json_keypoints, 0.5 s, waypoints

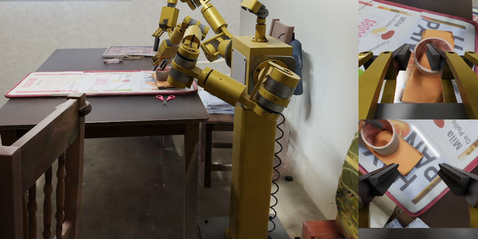R 342 -386 141, 24 19 -95, 70 -71 3, 73. L 368 -233 96, 26 -72 -64, -94 -34 0, 31. Camera 467 1715 542, -10 -93 -34, -99 10 0
{"right": {"points": [313.7, -409.7, 254.8, 309.3, -353.4, 139.2, 374.8, -419.5, 141.9]}, "left": {"points": [336.5, -147.0, 172.9, 344.5, -241.9, 95.6, 392.0, -224.5, 95.6]}}

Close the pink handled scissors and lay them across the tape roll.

{"right": {"points": [313.9, -409.7, 254.7, 308.8, -352.6, 139.1, 375.5, -419.9, 141.8]}, "left": {"points": [334.1, -140.3, 192.3, 341.6, -235.4, 115.0, 390.6, -217.4, 115.2]}}
